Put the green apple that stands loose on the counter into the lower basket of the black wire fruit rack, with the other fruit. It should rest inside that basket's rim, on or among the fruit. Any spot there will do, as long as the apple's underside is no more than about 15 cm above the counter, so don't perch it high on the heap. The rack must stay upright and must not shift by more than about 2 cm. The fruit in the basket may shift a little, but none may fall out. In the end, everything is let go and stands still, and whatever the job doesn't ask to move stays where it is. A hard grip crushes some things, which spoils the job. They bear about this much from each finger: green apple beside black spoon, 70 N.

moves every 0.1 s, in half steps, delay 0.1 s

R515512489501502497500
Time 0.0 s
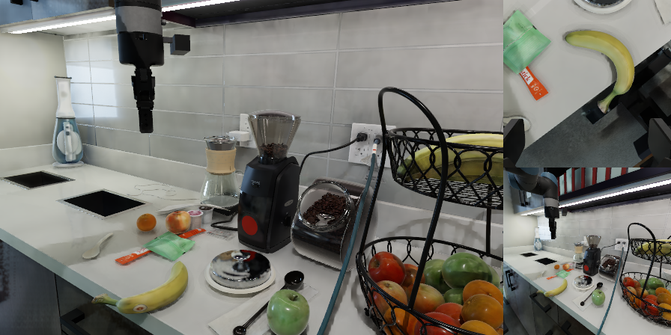C514 R453522397501600501532501405085

R531524480501502493500
R563552458503504488500
R582570443504506483500
R601584431505508481500
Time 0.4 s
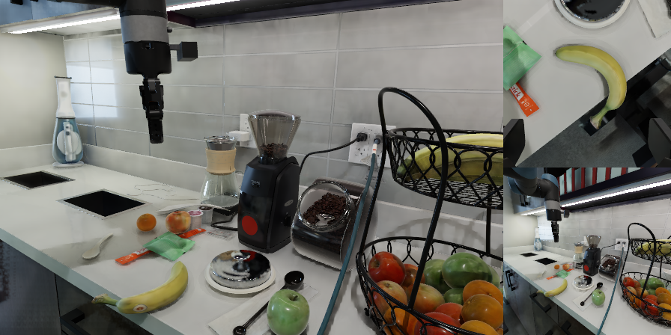C514 R463530391508600503530501405085

R602586433504508479500
R602590433504508479500
R600594434504508479500
R601596435504508479500
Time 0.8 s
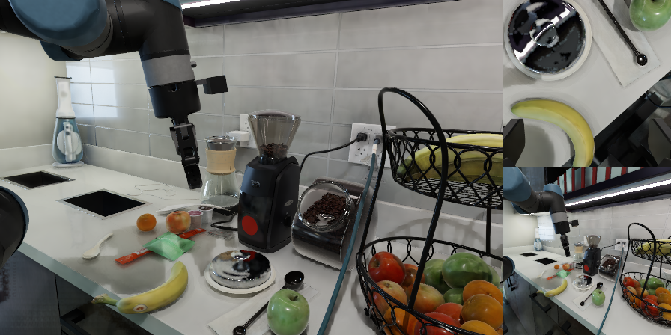C514 R482545379523597506525500403085

R601600440505508481500
R595602447505508481500
R590604451506506482500
R574596464504506483500
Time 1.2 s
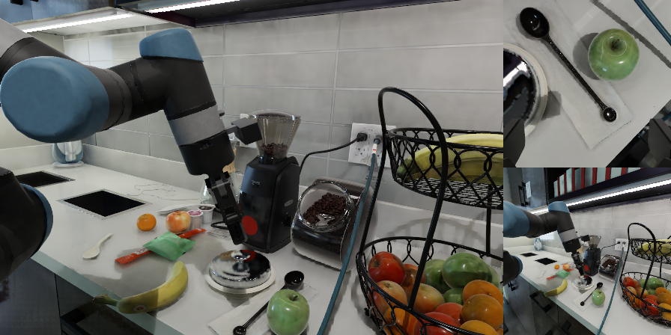C514 R501563369537593507520500402085

R559586475503504488500
R535564490503504492500
R522548495502502495500
R506526499
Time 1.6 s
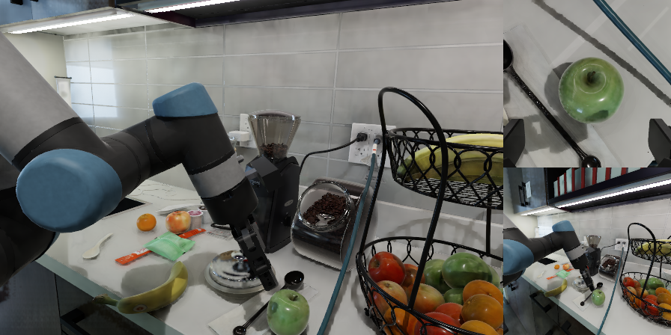C514 R510574366544590508518500402085

R500514500
R494504501
R494504501
R496504500
R496504500
R497502499
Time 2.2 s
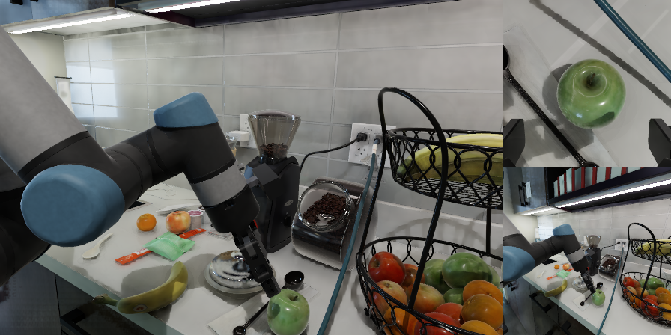C514 R511576366544590508518500402085

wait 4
R509514501
R517526499
R527548502
R533556501
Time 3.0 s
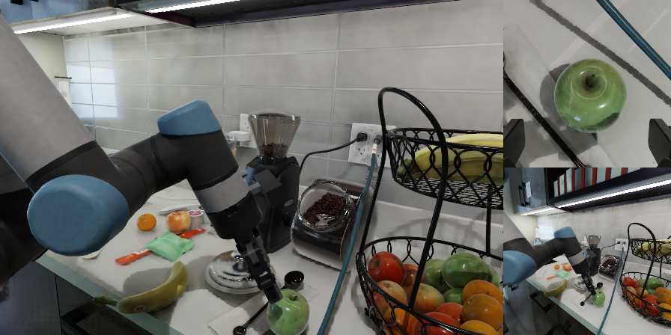C514 R513580366544590508518500402085

R534560503
R531552502
R525542502
R520536502
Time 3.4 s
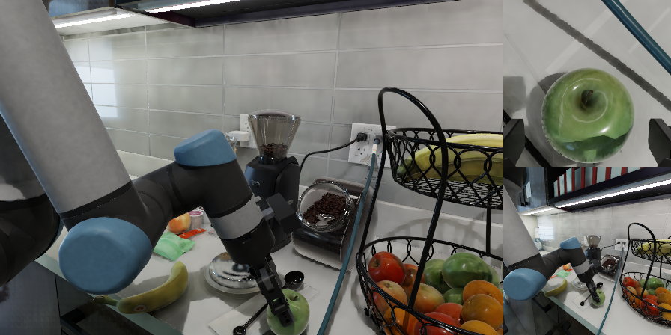C514 R518590366543590508518500402085

R514524503
R512516502
R507506501
R504504500
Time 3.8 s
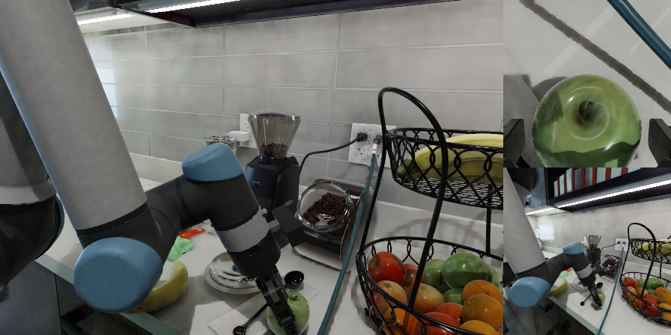C514 R520594366543590508518500402085

R503500501500500500460
R503500501500500500460
R503498501500500500460
R503498501500500500460
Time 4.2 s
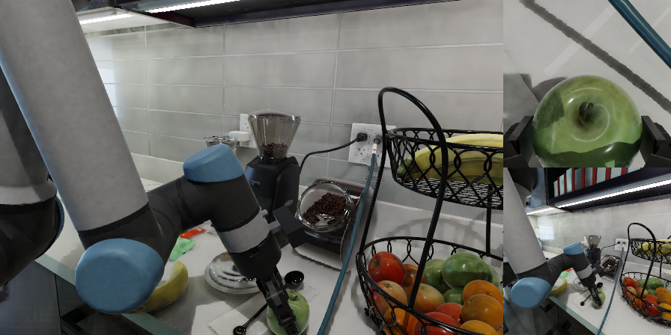C514 R520594366543590508518500402064

R502500499500500500460
R503498501500500500460
R503498501500500500460
hold
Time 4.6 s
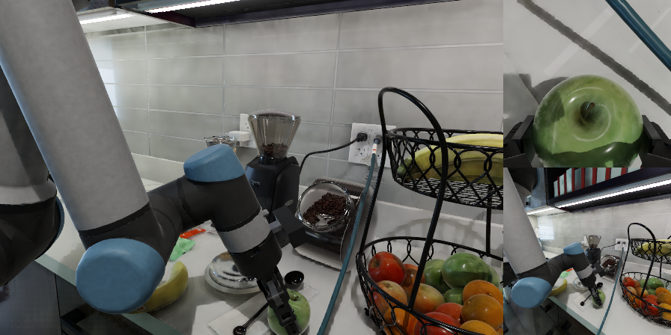C514 R520594367543590508518500402064

hold
hold
R502482499
R502464499
R511426500501502487490
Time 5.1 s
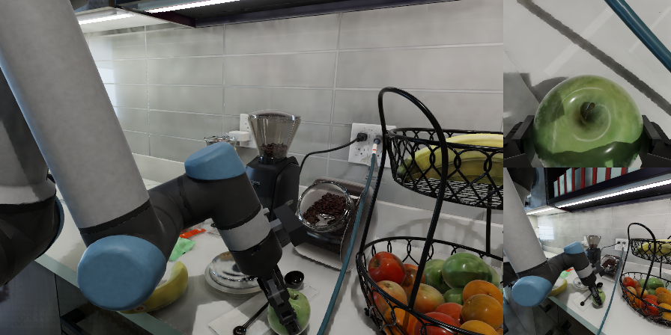C514 R520591367543590508518500402064

R521402498502506473490
R540388496504508464490
R550392496504508464490
R573408497504506464490
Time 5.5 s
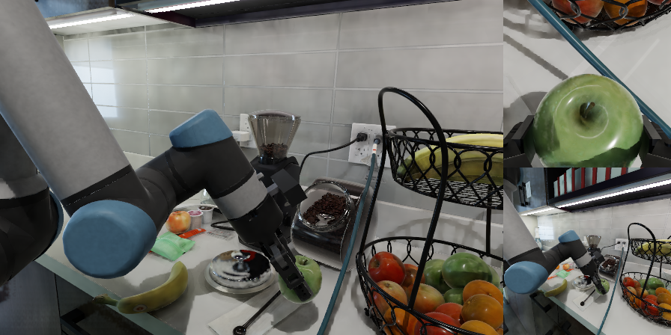C514 R526573366560580507514499401064

R588420497504506464490
R591450500504506468490
R583470502503506472490
R560494503503504481490
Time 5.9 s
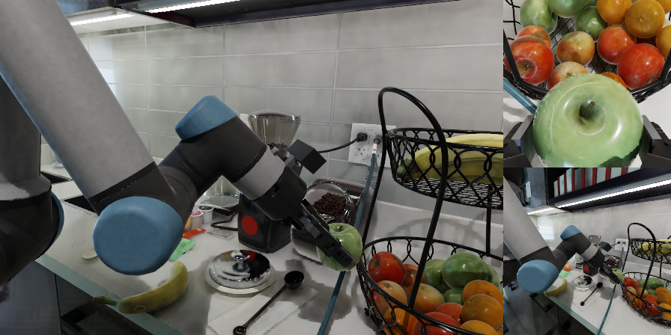C514 R542561366576565506510499400064

R543500504501502487490
R519504503
R509502501
hold
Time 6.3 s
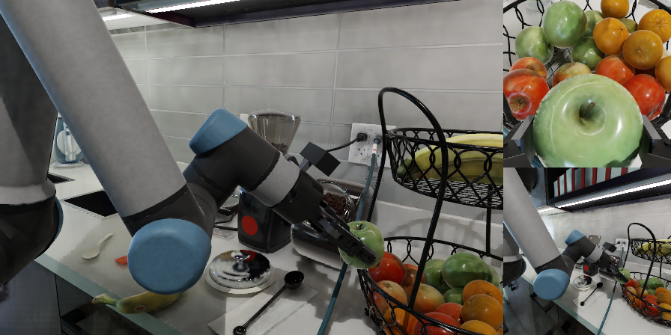C514 R547561366579560506509499400064

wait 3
R512504502
R520506502
R540512502
R549516503
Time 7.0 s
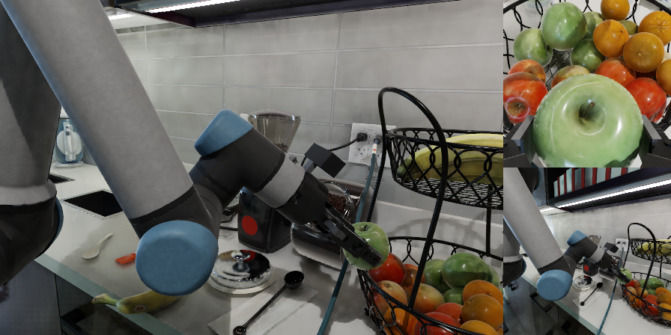C514 R551562366579560506509499400064

R559524505
R556526504
R552532504
R547532504
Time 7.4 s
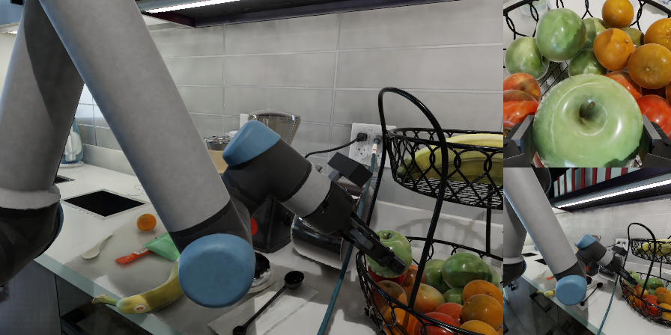C514 R561566367579561506509499400064

R538534503
R532534504
R523532503
R519530503
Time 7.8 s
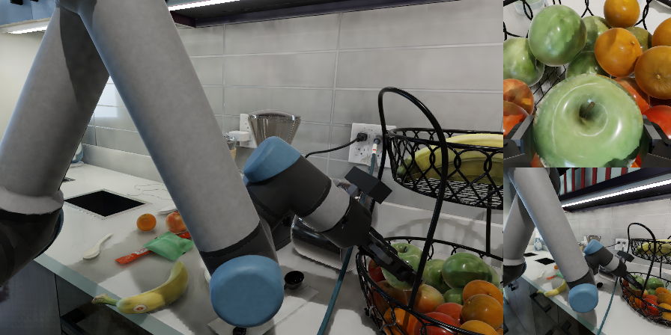C514 R567572368579561506509499400064

R513524501
R509522501
R504516500
R504512500
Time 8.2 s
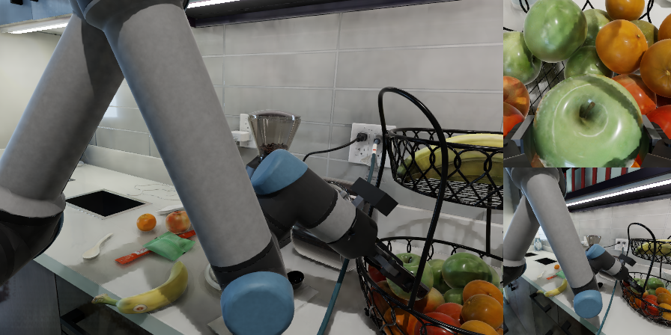C514 R569576368579561506509499400064

R503506501
R500504500
R498504501
hold
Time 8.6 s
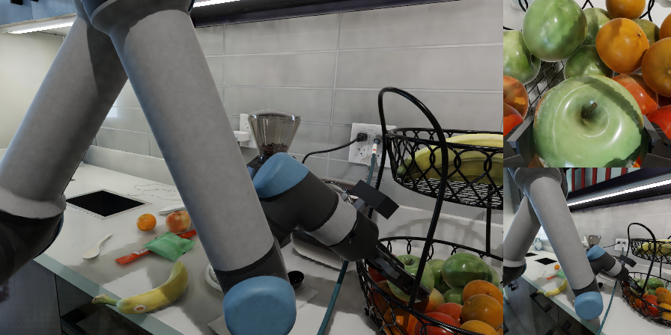C514 R570576368580560506509499400064

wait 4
R498502501500500500514
R497500499500500500514
R493496499500500500514
R491492499500500500510
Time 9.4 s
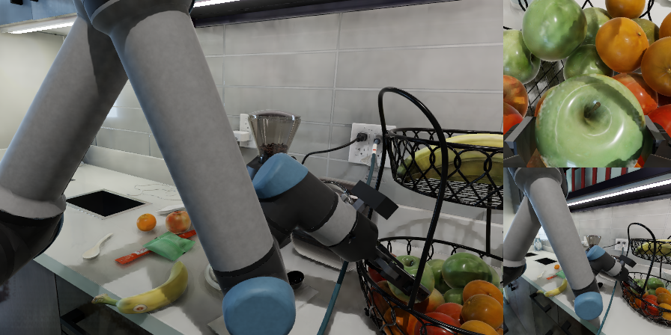C514 R569577368579561506509499400078

R482482499
R478474499
R466462497
R462456497
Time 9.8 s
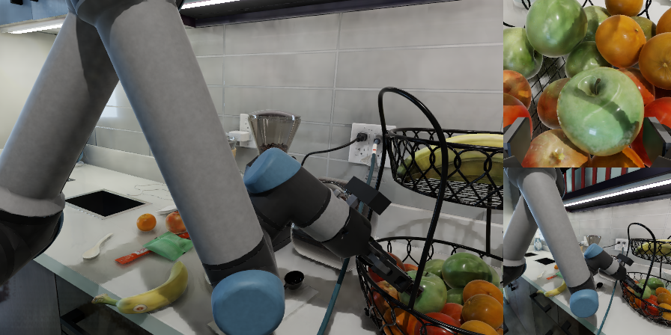C514 R565574368579561506509499400078

R450446495
R446440495
R434428493500500500507
R430422493500500500507
